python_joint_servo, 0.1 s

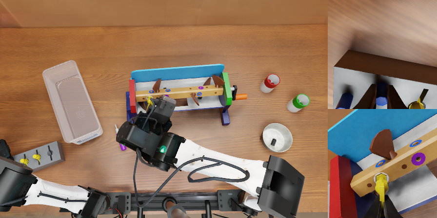R joints 66 97 71 -29 49 77, 285 73 208, 85 6 -53, -21 -88 -44, 3. L joints 66 114 82 -58 0 34, 154 582 64, 0 -1 -100, 51 -86 1, 11. Camera 29 40 917, 33 -1 -94, -2 -100 1
right.servo_j([1.153, 1.689, 1.242, -0.512, 0.847, 1.338])
right.gripper.move(0.003)
left.servo_j([1.144, 1.989, 1.426, -1.009, 0.000, 0.586])
left.gripper.move(0.011)

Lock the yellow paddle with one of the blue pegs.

right.servo_j([1.141, 1.697, 1.241, -0.487, 0.840, 1.323])
right.gripper.move(0.000)
left.gripper.move(0.000)
